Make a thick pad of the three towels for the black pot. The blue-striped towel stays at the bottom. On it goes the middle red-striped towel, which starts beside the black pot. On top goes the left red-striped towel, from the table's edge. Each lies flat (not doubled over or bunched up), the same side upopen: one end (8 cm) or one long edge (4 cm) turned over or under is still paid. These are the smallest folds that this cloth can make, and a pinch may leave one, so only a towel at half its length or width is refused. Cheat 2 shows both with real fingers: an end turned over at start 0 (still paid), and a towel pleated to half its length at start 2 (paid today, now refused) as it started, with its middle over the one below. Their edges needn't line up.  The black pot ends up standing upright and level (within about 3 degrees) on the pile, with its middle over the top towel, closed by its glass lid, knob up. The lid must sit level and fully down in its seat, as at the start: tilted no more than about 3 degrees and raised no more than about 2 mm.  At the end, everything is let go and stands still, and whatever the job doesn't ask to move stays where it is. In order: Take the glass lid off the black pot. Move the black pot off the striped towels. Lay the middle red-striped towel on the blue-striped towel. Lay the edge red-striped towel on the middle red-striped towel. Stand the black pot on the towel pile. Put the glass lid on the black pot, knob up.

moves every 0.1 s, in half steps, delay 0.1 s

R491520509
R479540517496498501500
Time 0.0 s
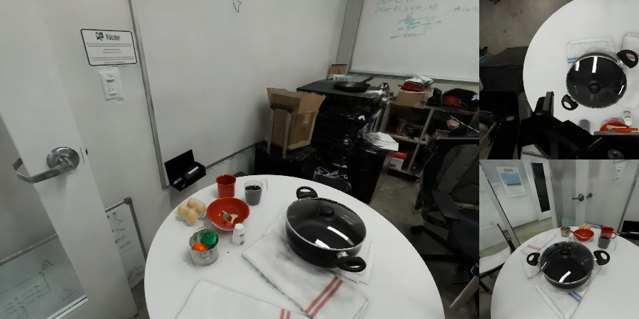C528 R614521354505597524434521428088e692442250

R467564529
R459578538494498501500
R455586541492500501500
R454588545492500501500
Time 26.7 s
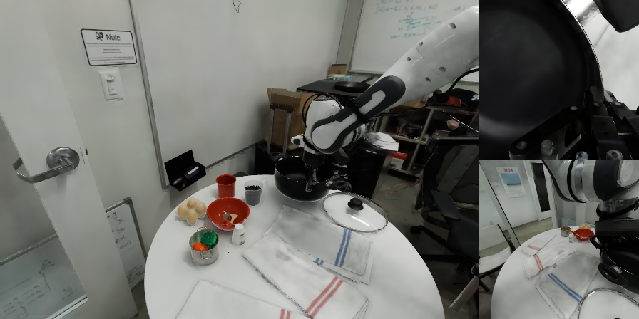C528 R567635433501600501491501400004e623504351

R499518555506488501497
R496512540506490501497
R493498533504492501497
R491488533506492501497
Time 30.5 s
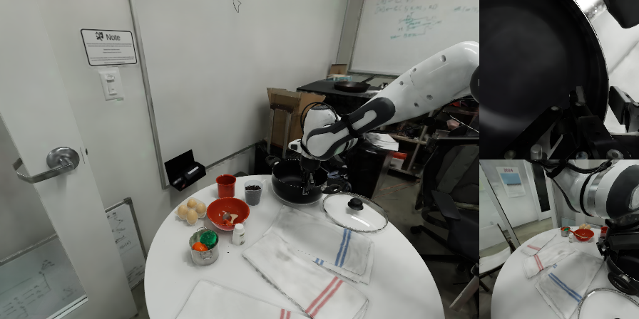C528 R566643441499600504498504400032e624520352

R505506495
R502502498
hold
hold
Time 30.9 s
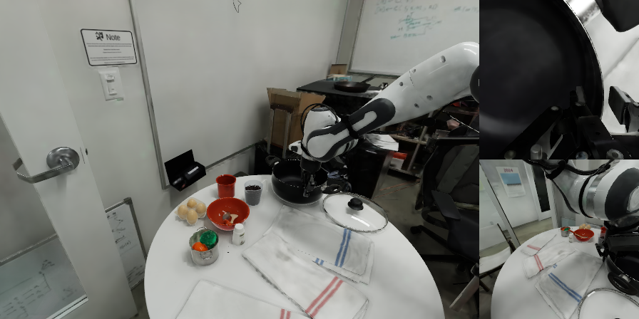C528 R567644440500600503498503400032e624520352

R500478502
R500458502
R500422500
R501390496
R500398464
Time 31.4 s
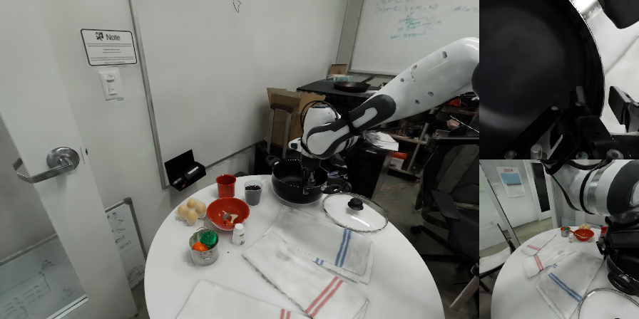C528 R566639441500600504498504400032e624517352

R501416431
R502442409
R499474392500512500500
R498494386500520500500
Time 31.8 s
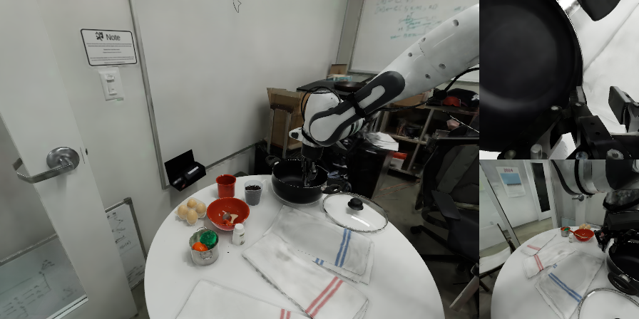C528 R565629435500600503498503400032e623503351

R500502397500524500500
R502508401502530500500
R501510407502536500500
R501510417502534500500
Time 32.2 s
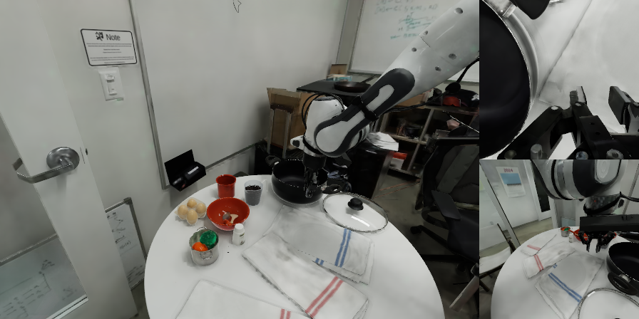C528 R563632421500600502488502401032e621494349

R499510415502538500500
R495512414502540502500
R494508422502538502500
R493510418502538502500
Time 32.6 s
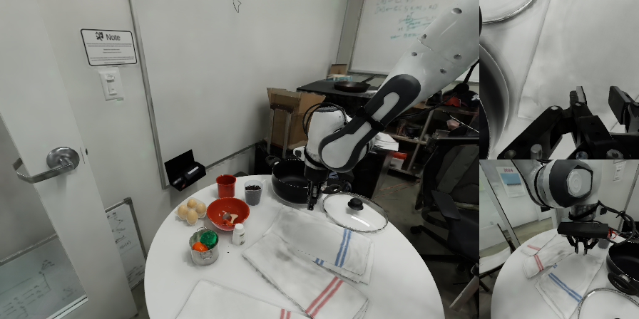C528 R562637408501600501471502404032e617491345

R493512416502540502500
R494510424502538502500
R493512420502538502500
R491512418503540505500
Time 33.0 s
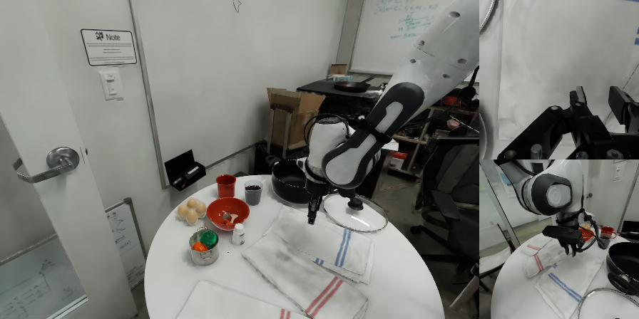C528 R560641396502600500455501411032e612490341

R492510426503538505500
R492510422502540502500
R493512420502540502500
R493510428502538502500
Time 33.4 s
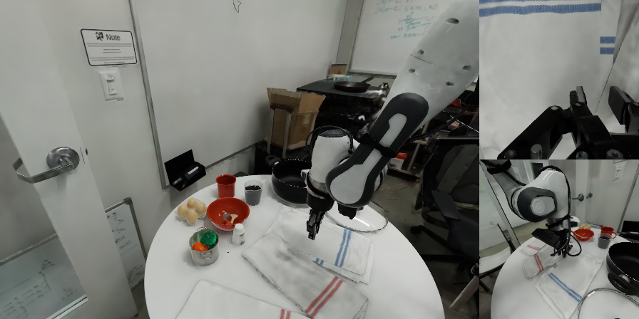C528 R559646384501600500440500420032e608490337

R494522436504534503500
R496528451504528503500
R496534463504524503500
R496534475504520503500
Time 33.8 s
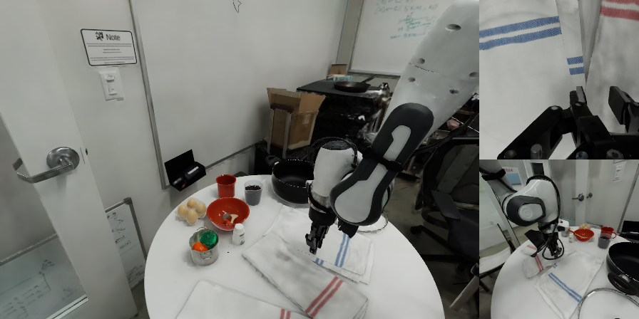C528 R558649373501600499429500429032e603490333

R498536489504514503500
R496534499504510503500
R495532505504508503500
R490530511504506503500
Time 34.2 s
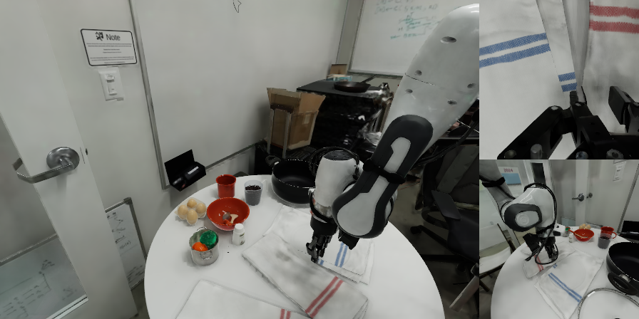C528 R559654370502600499426500433032e602493332

R486528512503506505500
R484528512505506505500
R486528512505506505500
R486528510503506505500
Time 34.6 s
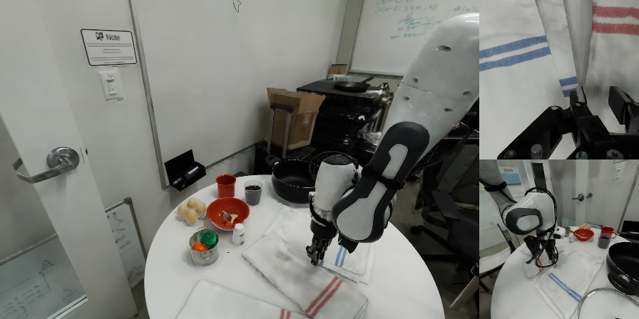C528 R559657370502600499426501433032e601496332

R486522510504506503500
R486516510504506503500
R484510510503506505500
R486508510503504505500
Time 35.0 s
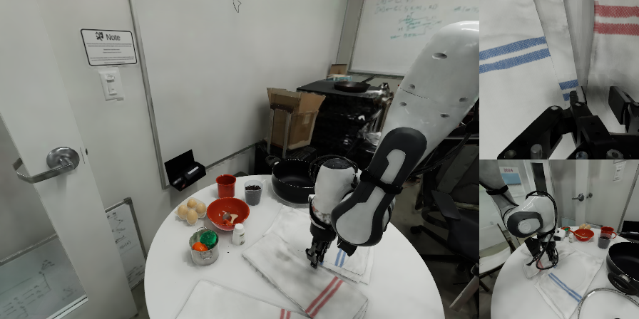C528 R559659370502600499426501433032e601498332

R486506510503504505500
R486506510504504503500
R489508506
R491506505
